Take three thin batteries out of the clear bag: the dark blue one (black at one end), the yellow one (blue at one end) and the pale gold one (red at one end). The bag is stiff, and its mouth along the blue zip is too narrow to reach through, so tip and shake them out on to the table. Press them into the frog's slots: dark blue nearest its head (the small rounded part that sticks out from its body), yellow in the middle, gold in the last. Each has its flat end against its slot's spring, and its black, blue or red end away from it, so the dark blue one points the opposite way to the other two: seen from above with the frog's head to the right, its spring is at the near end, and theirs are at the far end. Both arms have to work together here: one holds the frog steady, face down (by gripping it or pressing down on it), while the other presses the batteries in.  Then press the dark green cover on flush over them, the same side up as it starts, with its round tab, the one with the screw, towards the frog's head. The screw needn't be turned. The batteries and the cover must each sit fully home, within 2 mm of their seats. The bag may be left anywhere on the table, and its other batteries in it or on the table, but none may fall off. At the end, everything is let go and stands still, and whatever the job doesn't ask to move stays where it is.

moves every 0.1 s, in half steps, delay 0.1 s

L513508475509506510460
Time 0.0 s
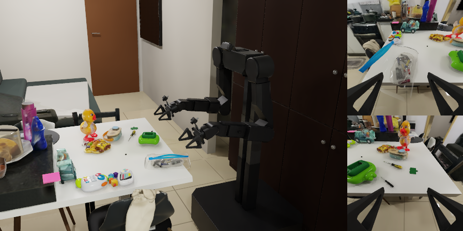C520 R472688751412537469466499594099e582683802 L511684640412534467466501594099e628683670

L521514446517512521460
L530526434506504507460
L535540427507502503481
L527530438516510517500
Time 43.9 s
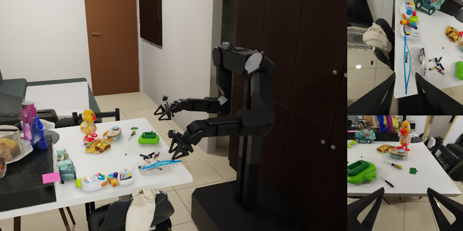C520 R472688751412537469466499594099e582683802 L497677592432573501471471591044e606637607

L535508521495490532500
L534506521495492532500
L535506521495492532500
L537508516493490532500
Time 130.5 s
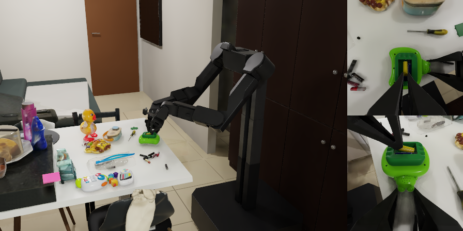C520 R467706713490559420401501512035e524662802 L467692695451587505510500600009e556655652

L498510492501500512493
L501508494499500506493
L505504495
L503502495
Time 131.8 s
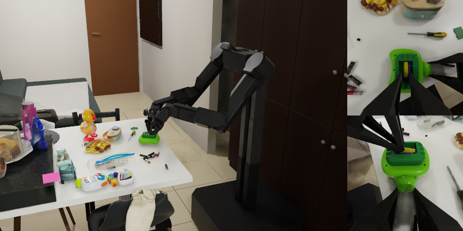C520 R466706713490559420401501513035e524662802 L466693694447584506509499600017e558657652

L503502495
L504502499
L495490497
L489480496499502504500
L482468494497500507500
L480460492498500509500
L484468493497500507500
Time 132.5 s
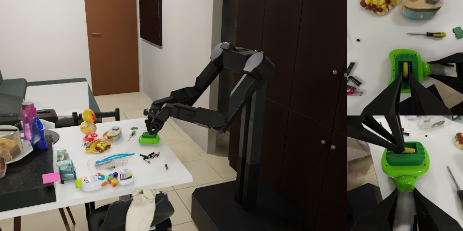C520 R466706713490559420401501513035e524662802 L466693695447584507510499599017e558657652

L486470493497500507500
L488478492
L490480492
L490480492
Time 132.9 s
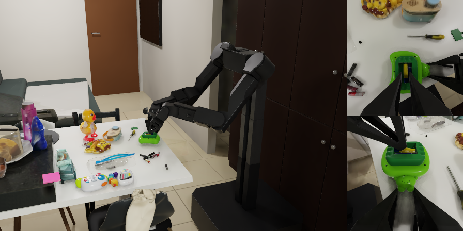C520 R467706713490559420401501512035e524662802 L465692695446584507511499599017e558656652

L490480492
L490484494
L495492497
hold
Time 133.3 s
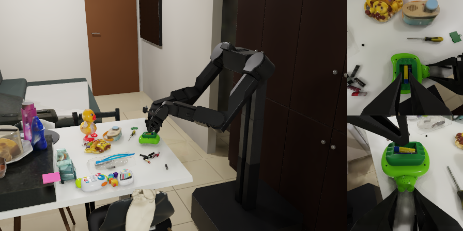C520 R467706713490559420401501512035e524662802 L464690694444583506511500599017e557655652

hold
hold
L510514500502500498484
L520530499501500494484
L517526504501500494495
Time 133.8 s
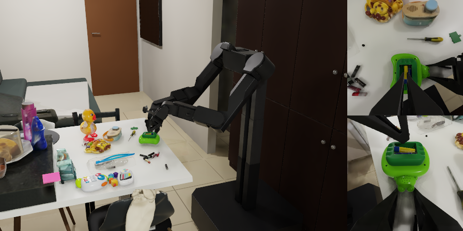C520 R467706713490559420401501512035e524662802 L464689695444583506511500599003e557656652

L521532503503498493500
L523536503503498493500
L526538506503500493500
L522534505503500493500
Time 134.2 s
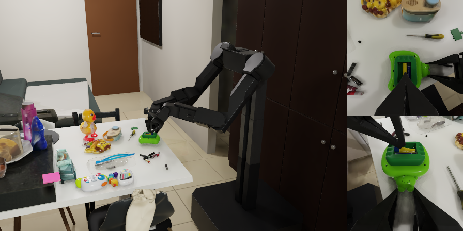C520 R467706713490559420401501512035e524662802 L466692695445583507510499599000e558657652

L523536503502500491500
L523534501502500491500
L519530502501500494500
L516528500501500494500
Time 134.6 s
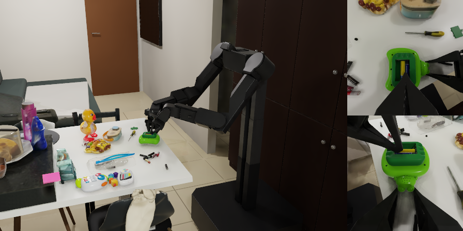C520 R467706713490559420401501512035e524662802 L467694696446584507511498599000e559658653

L517528502501500494500
L516526500501500494500
L513524503501500494500
L508522500
L507522503
L505520503
L504520501
L506522499
L506522499
L506522499
L506522499
L506522499
L506520499
L506520499
L483478487497498503527
L462438476494498512527
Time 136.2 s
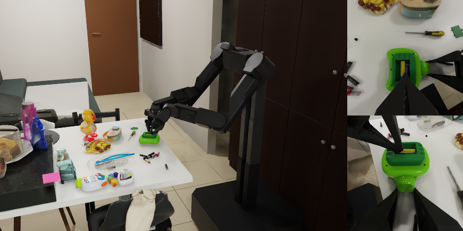C520 R467706713490559420401501512035e524662802 L467694696446584507511499599002e559657652

L465444481496498511524
L474458485498498509505
L494486466495514505500
L503496442491530506500
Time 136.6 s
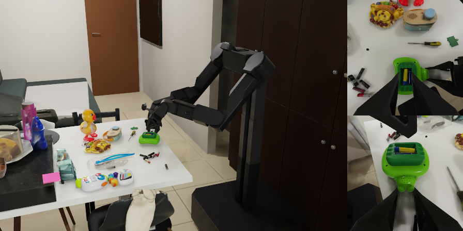C520 R467706713490559420401500512035e524662802 L462685695442581507514502599026e556653650

L509508404487530505500
L506502390485528507500
L504500409487530507500
L508506416487532505500
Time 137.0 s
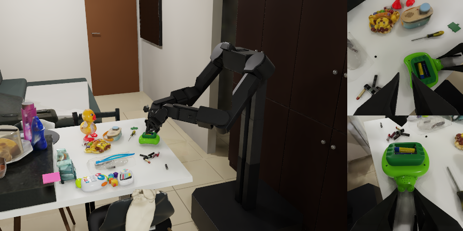C520 R467706713490559420401500512035e524662802 L463686682440578516539511592027e561648637

L508510408486530503500
L506508400486530503500
L506506400486530503500
L506508398485528505500e508454461
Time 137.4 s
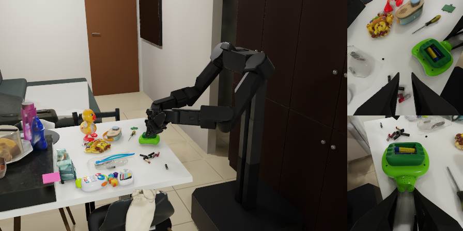C520 R467706713490559420401500512035e524662802 L464686669442576527562520576027e563639627

L506512398485528505500e504456470
L506516402488526503500
L506520398486520503500
L506522398490514502500
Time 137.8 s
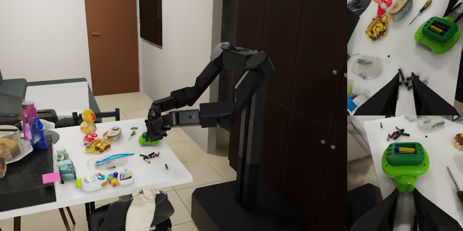C520 R467706713490559420401500512035e524662802 L465688656445575536577530556027e562631622

L508522428494504499500
L508528435493498497500
L508528447497504503500
L506528443496502501500
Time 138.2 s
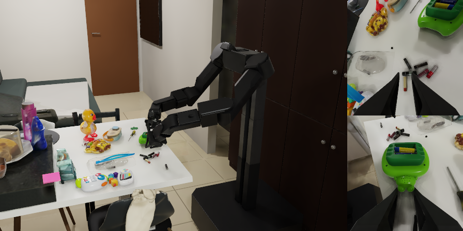C520 R467706713490559420401500512035e524662802 L466692644446575538580534549027e560625621

L505518458
L501514467496500499500
L501514477
L499514480498502500500
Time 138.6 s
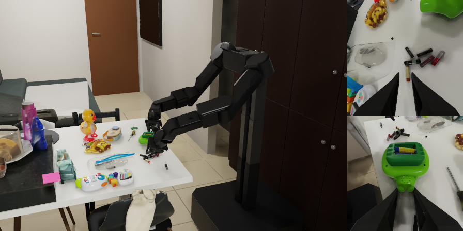C520 R467706713490559420401500512035e524662802 L467696636446576537581535547027e559624621

L496512493
L493510497
L492504500
L495508503
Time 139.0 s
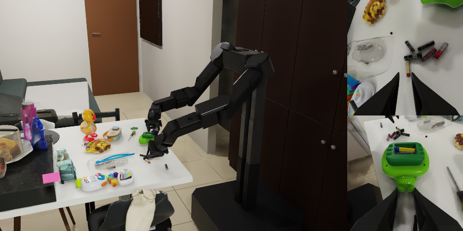C520 R467706713490559420401500512035e524662802 L468699633446576537581535546027e558623622

L495510505
L495512507
L496510509
L497508507
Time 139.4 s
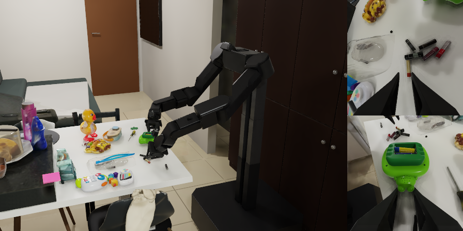C520 R467706713490559420401500512035e524662802 L468700632446576537581535547027e557623623

L498504509
L498504509
L498502509
L498502509
L498502509
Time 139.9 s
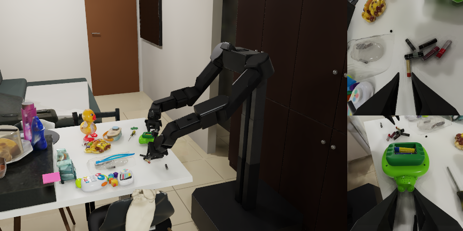C520 R467706713490559420401500512034e524662802 L467701632446576537581535547027e556623624

L499502506
hold
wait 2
L498506500
L498512500
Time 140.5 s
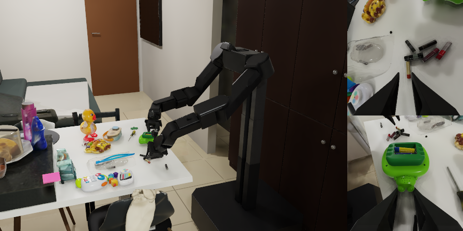C520 R467706713490559420401500512034e524662802 L467701633446575537581535546027e556624624

L498514500
L502514500500500498500
L505514497
L505512497
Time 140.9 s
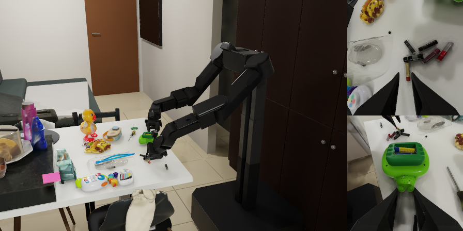C520 R467706713490559420401500512034e524662802 L467703634446575537582536546027e554624626

L506512499502500498500
L510514500
L510516500
L511516502501500496500
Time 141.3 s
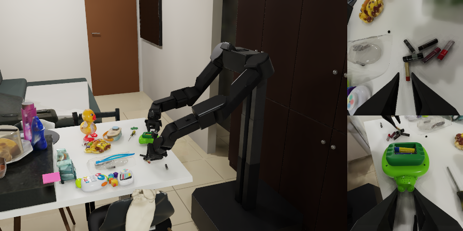C520 R467706713490559420401500512034e524662802 L467704634446576538582535545027e554624626

L514518499
L508514500
L511514502
L513518503501498496500
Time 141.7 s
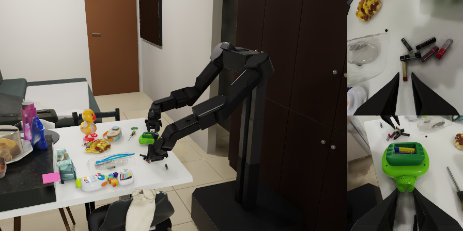C520 R467706713490559420401500512034e524662802 L468705634447576538582534545027e554625626

L515518503
L500500500500500500500
L500500500
L502500500
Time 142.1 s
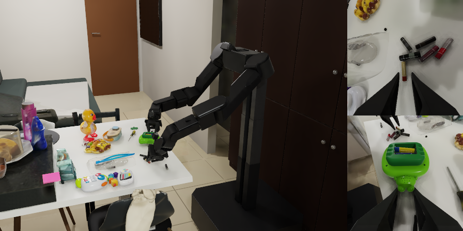C520 R467706713490559420401500512034e524662802 L468705634448577537582534545027e554625626

hold
L503498495498500498500
L504498491495500495500
L504498491
L506502492
L505502497
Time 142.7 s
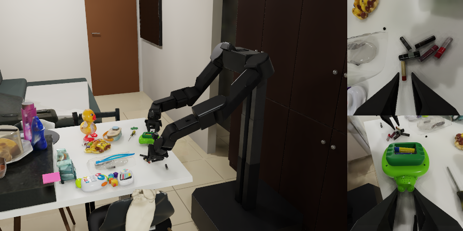C520 R467706713490559420401500512034e524662802 L468705634449578536583534545027e554625626

L505502495
L505502493
L505502493
L505502495
L503502497
L503502495
L502500498
L501498494498500500500
L498496492496502499500
L499498494
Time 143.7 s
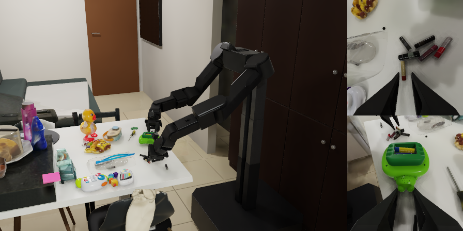C520 R466706713490559420401500512034e524662802 L468706634450578536583533544027e554624626

hold
L501500494
L501500494
L499500496
hold
L501500496
L501502494
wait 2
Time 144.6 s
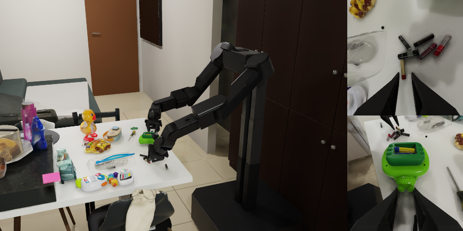C520 R466706713490559420401500512034e524662802 L469706633450579536584533543027e554624626

hold
hold
L500508498498498500474
L500514498500498500474
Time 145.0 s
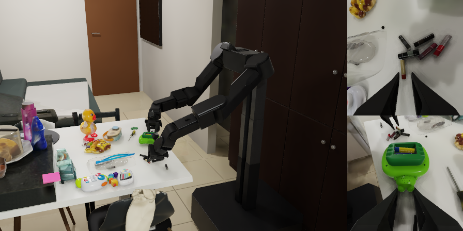C520 R466706713490559420401500512034e524662802 L469706633450580535584534543020e553624626

L499508506502502502487
L495502515500502502492
L495466534503496497492
L497434550507488494492
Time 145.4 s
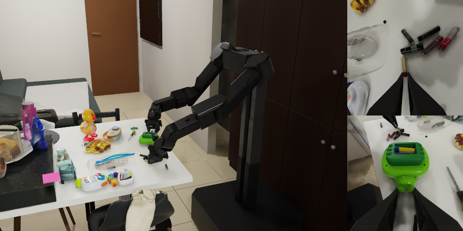C520 R466706713490559420401500512034e524662802 L468706630449580533583535544009e553624627

L498432570513484495492
L496446571513476495492
L497464587514474491492
L499470595514476491492
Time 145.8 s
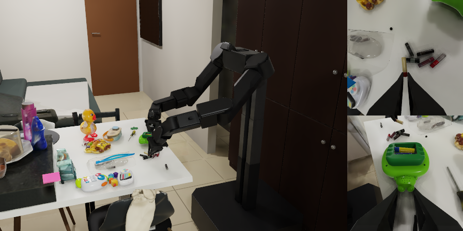C520 R466706713490559420401500512034e524662802 L469698639454586523575524561009e560627622

L492462592513476493492
L488456599515476495492
L485456614515478495492
L489460613515476493492e491550543
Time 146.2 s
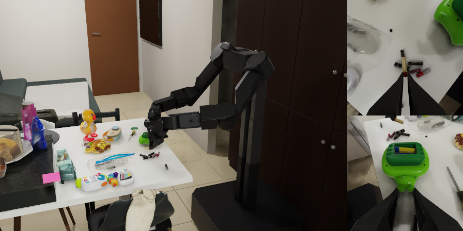C520 R466706713490559420401500512034e524662802 L469694649459590514559515579009e563636624

L492462609513476495492e490550547
L491464607514474497492
L493468604512474497492
L491468603512474497492
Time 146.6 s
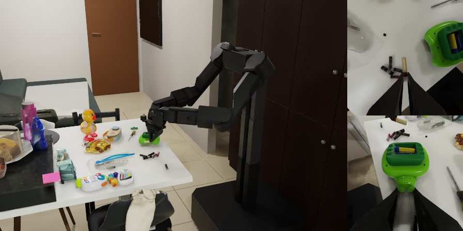C520 R466706713490559420401500512034e524662802 L469690663464593509539506592009e560644633

L492470600510474498493
L493472596508472498493
L496476571508486500493
L496482564509494502493e479494523
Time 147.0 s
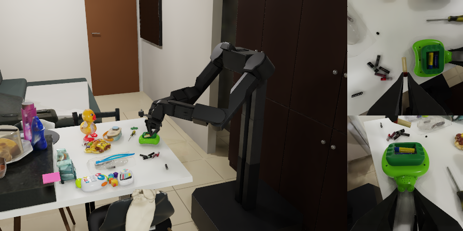C520 R466706713490559420401500512034e524662802 L468687678468595503518503598009e556648643

L498486548504488501493e479488517
L500488553502494500493
L491476551505496503493
L489478550505500505493
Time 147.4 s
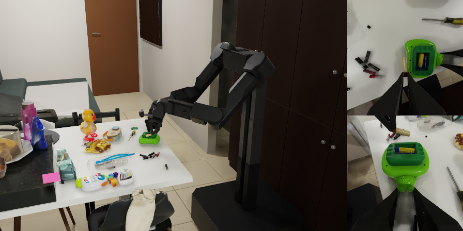C520 R466706713490559420401500512034e524662802 L470689684471596502508500600009e553648647

L492486537e481484508
L494490528501500504493e482480502
L493488524
L494488518
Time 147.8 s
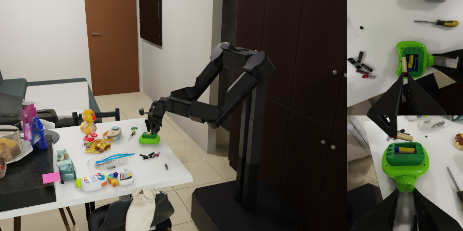C520 R466706713490559420401500512034e524662802 L469689690471596502507500600009e550647650

L496494517
L496500517e491488498
L496504517e491484496
L497496507
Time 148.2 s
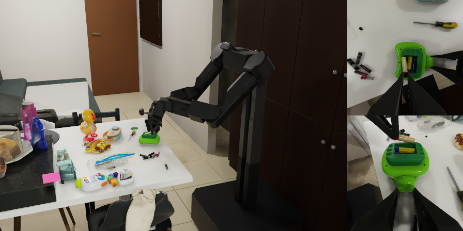C520 R466706713490559420401500512034e524662802 L469689691470595502507500600009e549646650

L495490503
L495488507
L495488505
L495490505
L497490505
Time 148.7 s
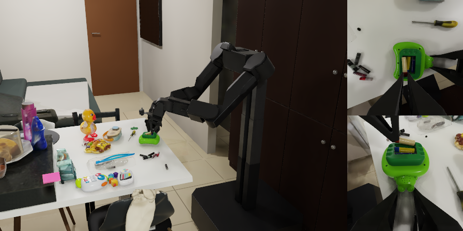C520 R466706713490559420401500512034e524662802 L469690692470595502508501600009e549645650

L497490503
L499492504
L498496502
hold
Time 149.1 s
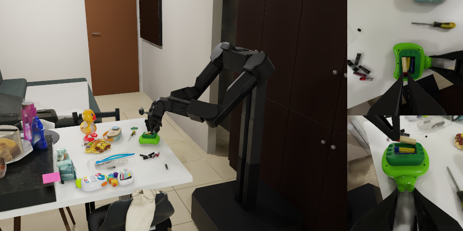C520 R466706713490559420401500512034e524662802 L468689692470595502508500600009e549645650

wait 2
L496498501503502514493
L492500500502506528493
L496504493501508531493
L508520488500506529493
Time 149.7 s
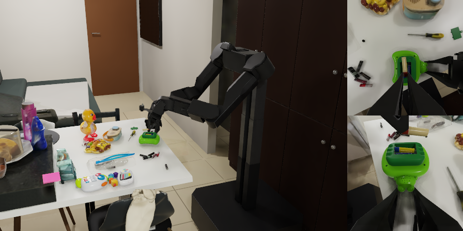C520 R466706713490559420401500512034e524662802 L465686694456589506511499599009e550646648

L503518487500506529493
L500510492503508530493
L498508490501506531493
L501512487500504529493
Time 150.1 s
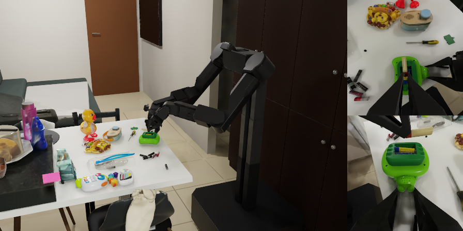C520 R466706713490559420401500512034e524662802 L463687694436576511517500599009e557651645

L506518490500502516493
L509522488
L504512489
L503510487
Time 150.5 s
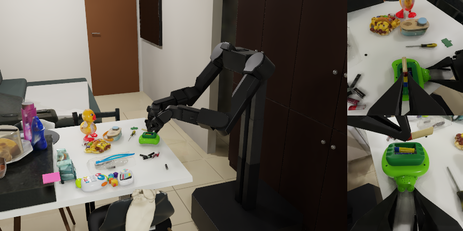C520 R466706713490559420401500512034e524662802 L463688694429569513519501598009e561655644

L503510487
L503510487
L503510487
L504510489
L503506493
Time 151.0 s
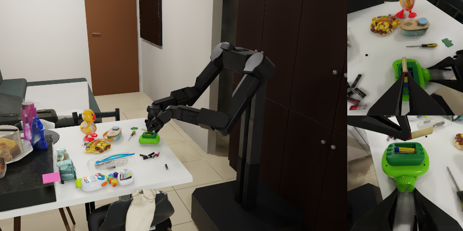C520 R466706713490559420401500512034e524662802 L463688693429569512518501598009e561655644

L502504498
hold
hold
L504508499
L510516498500498498493
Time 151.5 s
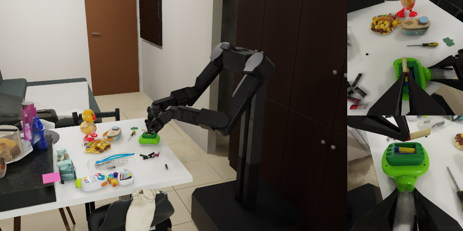C520 R466706713490559420401500512034e524662802 L463689693429569512518502598009e562655644

L514522499
L513520503499500496493
L509514502
L506508501
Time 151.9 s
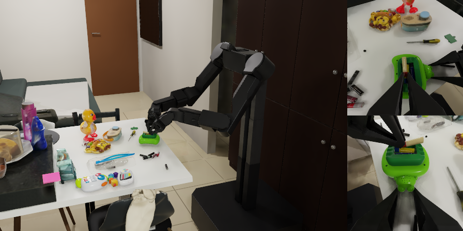C520 R466706713490559420401500512034e524662802 L465692693429570512518501598009e563656644

L509512502502500498493
L509514502
L511516502
L512516506501500496493
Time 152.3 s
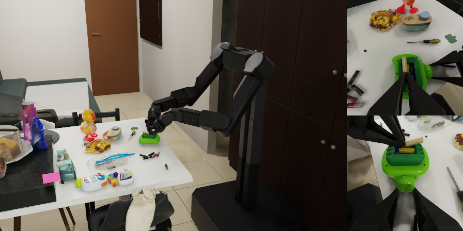C520 R466706713490559420401500512034e524662802 L465692692429569512517501598009e563656644

L512516508503502493493
L512516509503502493493
L510516510503502495493
L511516512503504495493
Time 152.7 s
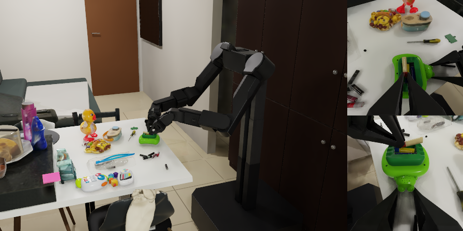C520 R466706713490559420401500512034e524662802 L465692692429570512517501598009e564657644

L511514514503504495493
L510514510503502493493
L510514510503500495493
L508512508
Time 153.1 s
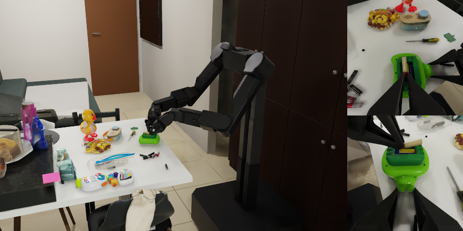C520 R466706713490559420401500512034e524662802 L466692693430570513519501598009e564657644

L509512510
L509512510
L509512510
L509512510
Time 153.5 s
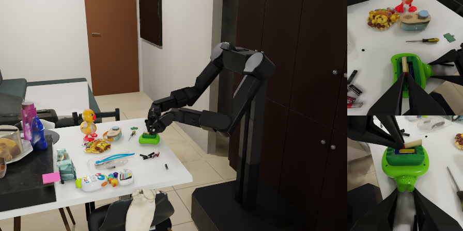C520 R466706713490559420401500512034e524662802 L466693693430570513518500598009e564657644

L508510508
L508510508
L492488502498502500493
L477466497497502505493
L474462496497502507493
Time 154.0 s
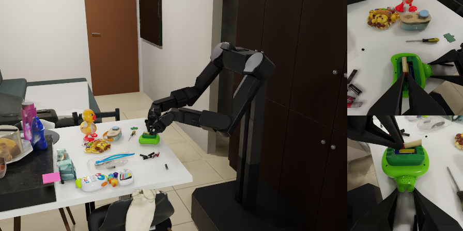C520 R466706713490559420401500512034e524662802 L466693693430571513518500598009e564657644

L474464496497500507493
L484468493496500493493
L492468494495498479493
L490464494496498474493
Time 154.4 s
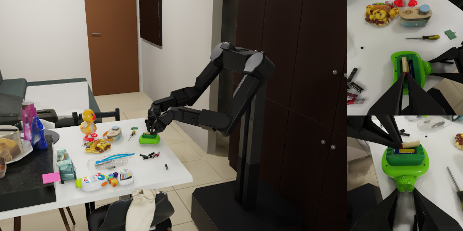C520 R466706713490559420401500512034e524662802 L467693693434574513519500598009e563656644

L491466498498498474493
L491466504496500474493
L494468508496500472493
L485470505497500486493
